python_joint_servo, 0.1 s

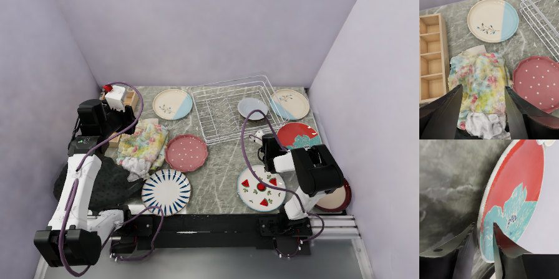R joints 10 97 27 26 32 -49, 339 -352 28, 71 -40 -58, 37 -49 79, 23. L joints 2 59 59 -27 16 8, 326 281 280, 87 -23 -43, -26 -97 0, 54. Camera -174 3 955, 52 -2 -85, -1 -100 2
right.servo_j([0.180, 1.695, 0.468, 0.451, 0.562, -0.862])
right.gripper.move(0.023)
left.servo_j([0.034, 1.032, 1.031, -0.475, 0.273, 0.140])
left.gripper.move(0.054)

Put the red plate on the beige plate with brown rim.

right.servo_j([0.181, 1.698, 0.455, 0.458, 0.562, -0.859])
right.gripper.move(0.015)
